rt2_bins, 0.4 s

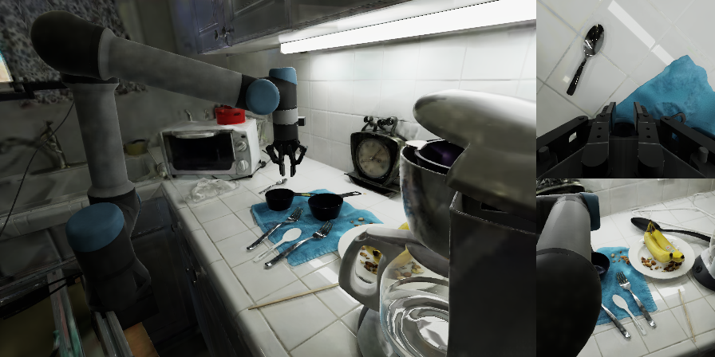R 534 -39 92, 0 0 -100, 61 -79 0, 23. Camera 68 -681 402, 48 79 -39, 83 -55 -8

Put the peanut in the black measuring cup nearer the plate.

0 145 82 129 129 128 192 186
